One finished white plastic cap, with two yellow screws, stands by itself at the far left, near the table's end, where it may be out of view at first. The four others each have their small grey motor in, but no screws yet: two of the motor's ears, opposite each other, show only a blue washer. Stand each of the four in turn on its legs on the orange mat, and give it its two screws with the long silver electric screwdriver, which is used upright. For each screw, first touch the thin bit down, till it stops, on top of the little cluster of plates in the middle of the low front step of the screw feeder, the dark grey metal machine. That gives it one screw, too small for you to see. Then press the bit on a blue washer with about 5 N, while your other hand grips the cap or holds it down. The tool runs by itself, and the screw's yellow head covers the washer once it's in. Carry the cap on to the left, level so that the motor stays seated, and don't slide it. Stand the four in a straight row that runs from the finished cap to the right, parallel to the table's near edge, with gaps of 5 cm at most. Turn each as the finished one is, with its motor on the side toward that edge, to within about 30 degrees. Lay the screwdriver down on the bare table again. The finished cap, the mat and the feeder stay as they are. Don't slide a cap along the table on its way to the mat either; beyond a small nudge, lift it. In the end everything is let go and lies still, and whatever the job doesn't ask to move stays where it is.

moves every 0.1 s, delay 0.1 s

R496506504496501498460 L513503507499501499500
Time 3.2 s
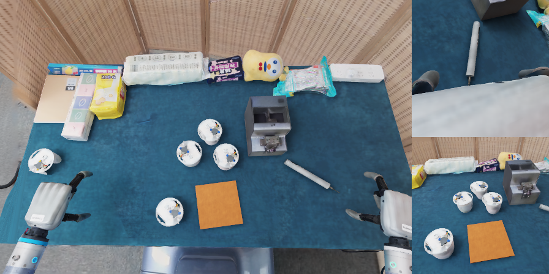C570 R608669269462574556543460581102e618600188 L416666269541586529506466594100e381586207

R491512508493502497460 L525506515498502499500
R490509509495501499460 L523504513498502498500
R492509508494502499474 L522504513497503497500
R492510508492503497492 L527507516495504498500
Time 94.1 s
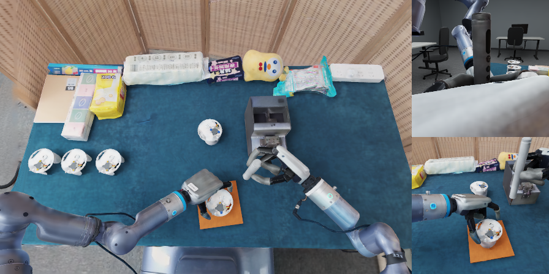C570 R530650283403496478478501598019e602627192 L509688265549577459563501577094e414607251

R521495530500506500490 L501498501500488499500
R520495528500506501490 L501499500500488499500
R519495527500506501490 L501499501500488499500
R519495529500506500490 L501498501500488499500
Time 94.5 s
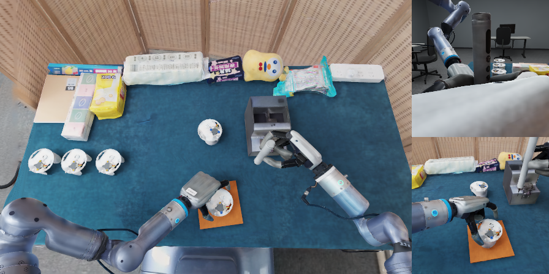C570 R540648295401496488488502599019e602626198 L509688265555577469548500588094e416614249

R519495528500505500490 L501498501500489499500
R518497528500505500490 L501499501500489499500
R515499525501505500490 L501500502500489499500
R512499522501505501490 L501500502500490499500
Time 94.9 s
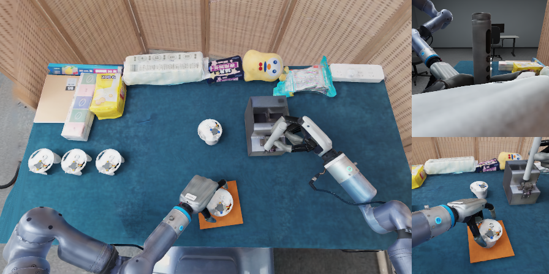C570 R548648306400497496496502600019e602625204 L509689265559577478534501594094e419621245

R508499515500503501490 L501500502501493499500
R507502511500502501490 L501502502501496499500
R507503509500502501490 L500504502
R506503508 L500504502
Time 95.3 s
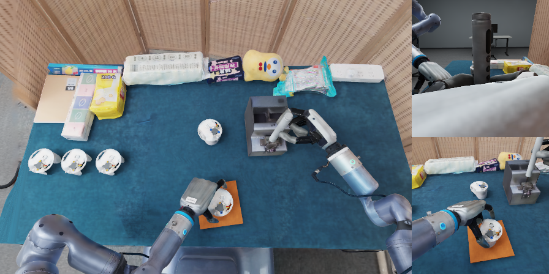C570 R552650311400497500500503600019e600625207 L509690265561577482528500596094e422625242

R504502507501502500490 L500503501
R503501506 L501502501
R503502503
R503502502
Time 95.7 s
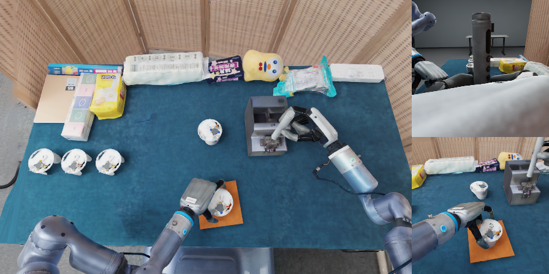C570 R554651313400497501501502600019e599626209 L509692265561577482528500596094e422626242

R502502501
R502502501500501501490
R502502501 Le503497505
R501502501 Le503497505
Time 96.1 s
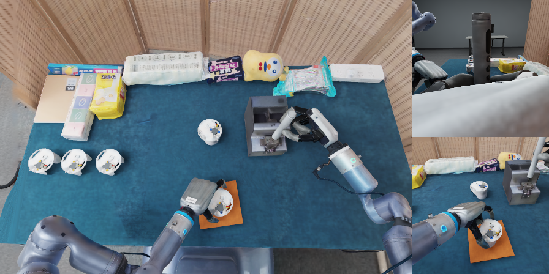C570 R554652313400496502502502600019e598626210 L510692265562576482528500596094e422626242

R501502501
R501502501
hold
hold
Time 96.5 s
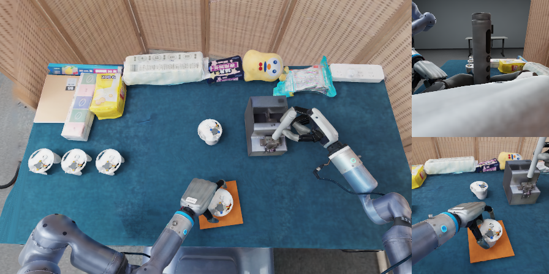C570 R555652313400496502502502600019e598626210 L510692266562577482528500596094e423625243

hold
hold
hold
R498492496500499500490 L500500500500500500463
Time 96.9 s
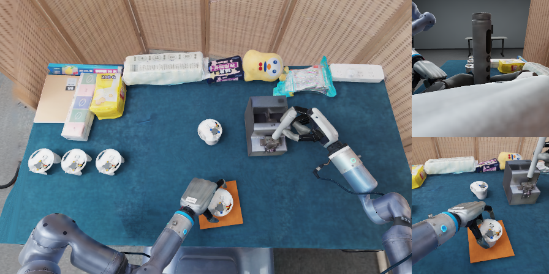C570 R555652313400496502502502600019e599626209 L510691266562577482528500596094e423625243

R495483492500497500490 L500500500500500500463
R487484481501495500490 L500501499500500500480
R481492473501494500490 L500500499500500500480
R480497472500494501490 L500500500500500500480
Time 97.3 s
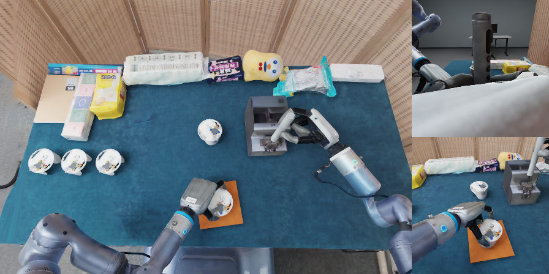C570 R551648308400497498498502600019e601625206 L510691266562577482528500596085e423625243

R481497473500494501490 L500501500
R480498471500493501490
R479499470500493501490 L500501500
R479499470500494501490
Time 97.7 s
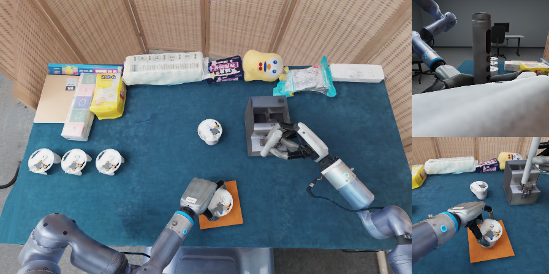C570 R541649296401497488488502599019e603626198 L510692266562577482528500596085e423625243

R478499470500494501490
R478499470500494501490
R478499470500493501490
R478499470500493501490 Le503498504
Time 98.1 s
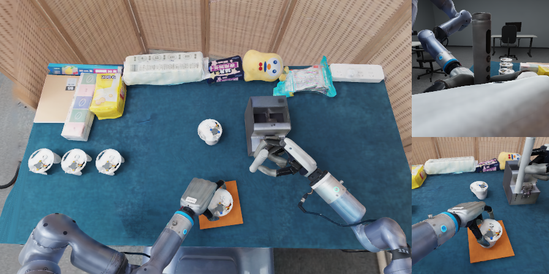C570 R532650284402497479479502598019e603626192 L510692266562577482528500596085e423625243

R478498470500494501490 Le503497504
R478498470500494502490
R479499470500493502490
R478499470500493501490
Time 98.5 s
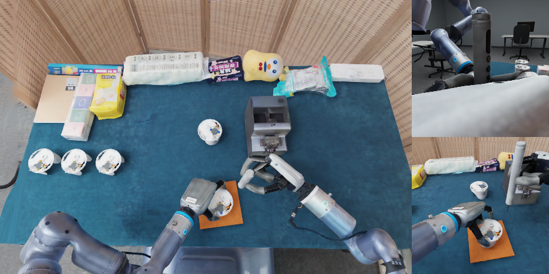C570 R523651273404497471471502596019e602627188 L510691266562577483528500596085e424625244

R479498471500494501490
R482498475500495501490
R486498480500496501490
R488498484500496502490
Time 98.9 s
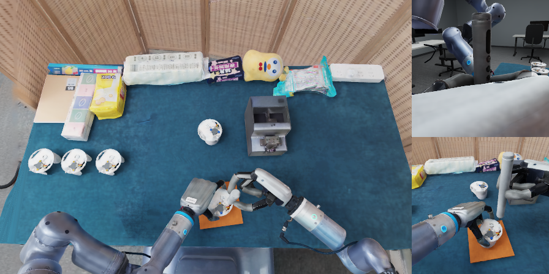C570 R515651263407498464464502593019e602627185 L510691266562577483528500596085e424625244

R493497490
R494499492
R494502492499498501490
R494501491
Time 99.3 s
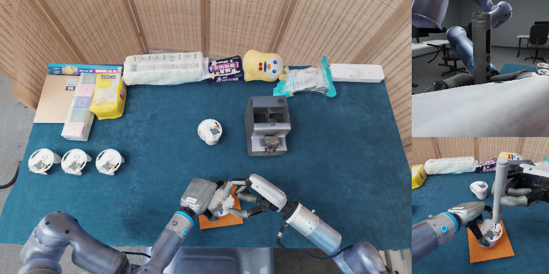C570 R513652260408497462462502592019e601628183 L510691266562577483528500596085e424625244

R495500493
R495500494
R497500496
R499501498 Le503497504
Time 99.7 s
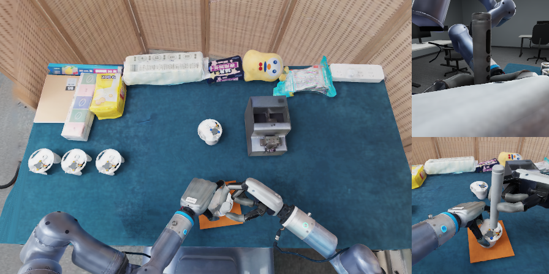C570 R511654258408497461461502592019e600629183 L510691266562577483528500596085e424625244

R499502499 Le504497505
R499501499
R499499498
R499497498
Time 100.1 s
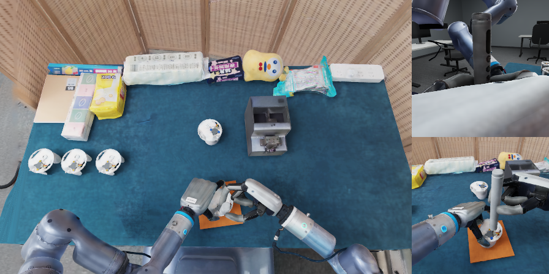C570 R511656258408497461461503592019e599630183 L510691266562577483528500596085e425624245

R499496499
R499497499
R499497499
R499496499
R499497499
R499498499
hold
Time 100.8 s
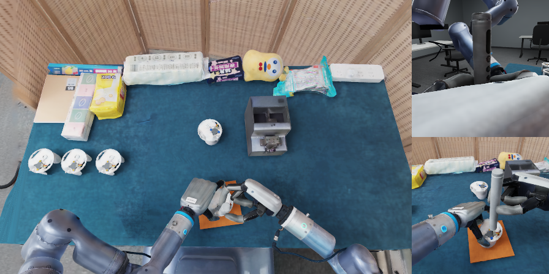C570 R511655258408496461461502592019e599630183 L510691266562577483528500596085e425624245

hold
R500501499
R500504498
R501506499
R500506500
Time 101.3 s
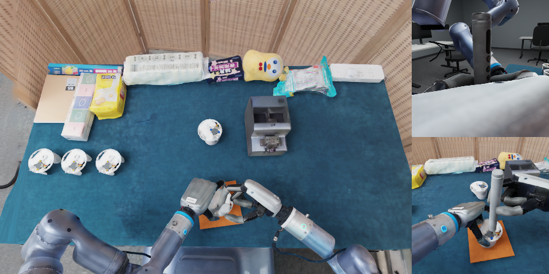C570 R511655257408496461460502592019e599630182 L510691266562577483528500596085e425624245

R500505500
R500505500
R500505500
R500505500
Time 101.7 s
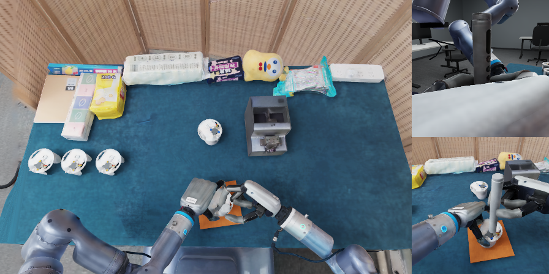C570 R511657257408495461461502592019e598631182 L510691266562577483528500596085e425624245

R500504500
R501505500
R502506500
R502507501
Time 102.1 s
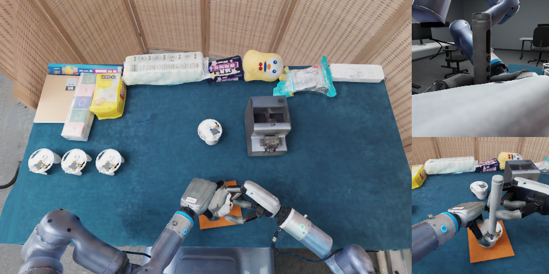C570 R511658257408494460460502592019e597632183 L510692266562577483528500596085e425624245

R502508501
R503508501
R503509501
R503510501
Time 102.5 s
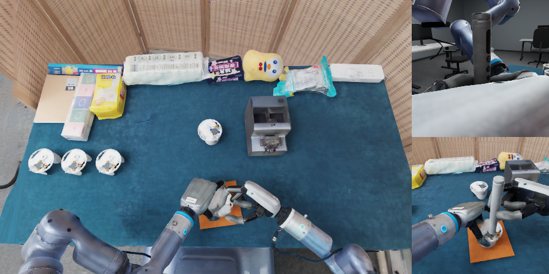C570 R512658257409493460460501592019e597632183 L510692266562577483528500596085e425624245

R500500500500500500490
hold
hold
hold
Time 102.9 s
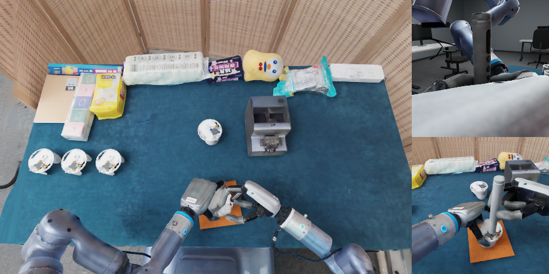C570 R512658257408493460460501592019e597632183 L510692266562577483528500596085e425624245

hold
R501494501
R502487502500502500490
R509484512500504500490
R516485522500506500490
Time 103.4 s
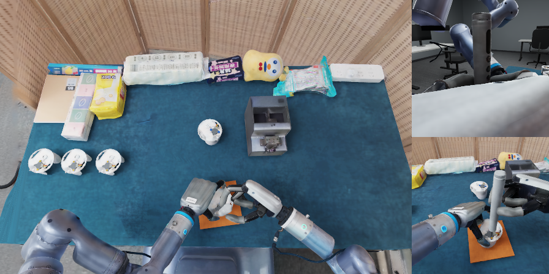C570 R512655258408493462461501592019e598631182 L510692266562577483528500596085e425624245

R520490528501506499490 L499496500
R520493528501505499490 L498492501
R516496523500504499490 L499491501
R516496523500505500490 L492489506500501500490
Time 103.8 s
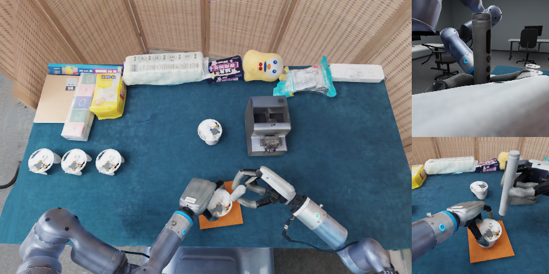C570 R520651268405494469469502595019e601629185 L509690265561577482528500596085e424622246

R519496527500506500490 L483489509500502500490
R516496523500505500490 L484491509
R514496520501504500490 L480494509500502499490
R515496523500504500490 L474495512500503499490
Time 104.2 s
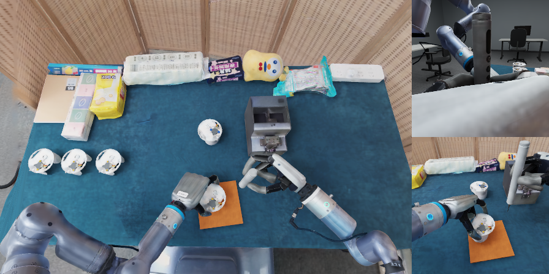C570 R528650278403494476476501597019e602628189 L502687269561576480530501595085e417615248

R517496525500505500490 L467497516501503501490
R517496524501505499490 L469498515501503500490
R517496524500505500490 L468499515501503501490
R517496524500505500490 L467500515500504501490
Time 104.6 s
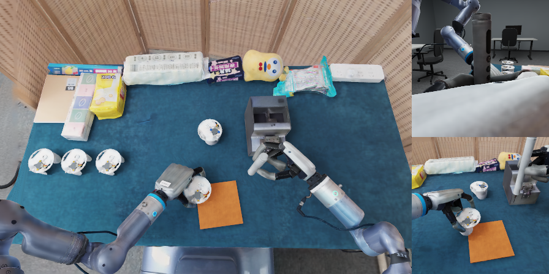C570 R535648287402495483483502599019e602627193 L489686276560577478534500594085e407604248

R517497524500505499490 L467500515500504500490
R517496525500505500490 L466500515501503501490
R516496525501504500490 L468500514501503502490
R516497525501504500490 L468500514501504501490
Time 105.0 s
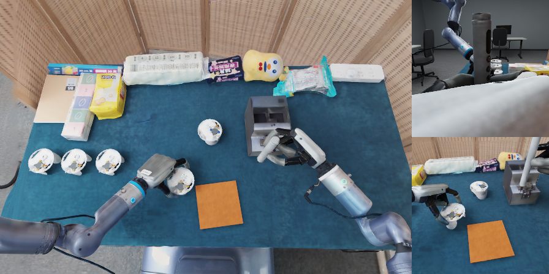C570 R541648296401495489489502599019e603626197 L477686283560576476537500593085e401596245

R515497525500505500490 L467500514501504501490
R515498525500505500490 L466501514501504502490
R513500523500504500490 L468501514501504501490
R511502521500504500490 L467502514501504502490
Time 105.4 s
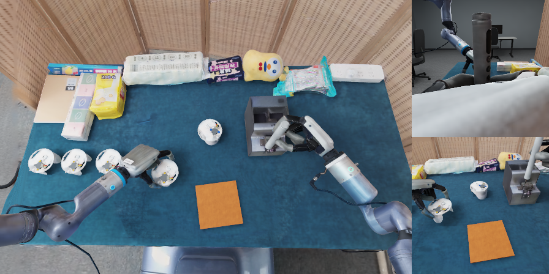C570 R549648306400496497497503600019e602625204 L463686290560576473541500591085e398590244

R509503519501503500490 L467501513501504502490
R508504514501503500490 L472502513502504501490
R505504509 L477504511502503501490
R504504506 L484505507500503501490
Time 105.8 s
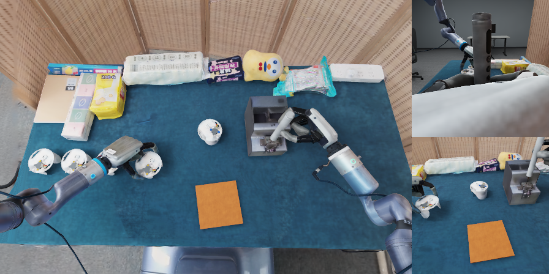C570 R553650312400497501501502600019e600626208 L450687297558577472543500590085e398590244

R503502505500501501490 L488503505
R501500503 L495501502
R501501501 L497504501501502499490
R503502501 L498506501
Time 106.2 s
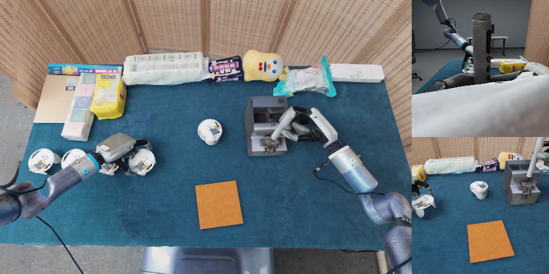C570 R554651313400496501501503600019e599626209 L446688299557577471545500589085e399592245

R503502501501501500490 L497507500
R501501501 L498506499
R501502501 L498505499499501500490
R502502501 L500505498
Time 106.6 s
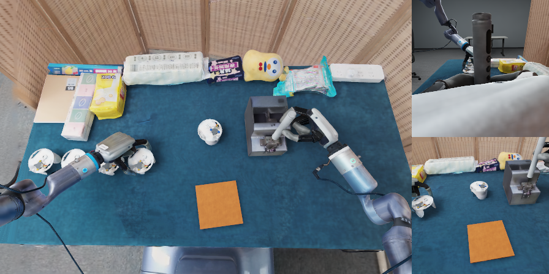C570 R555652313400496502502502600019e598627210 L444691300557577471546500589085e400596245

L502506498
L503506498
L502504498
L502502498
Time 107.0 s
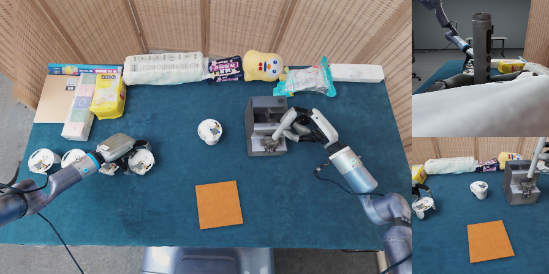C570 R555652313400495502502501600019e598627210 L444692300556577470546500589085e401597245

L502501498
L502500498
L502500498
L502501497
L501500498
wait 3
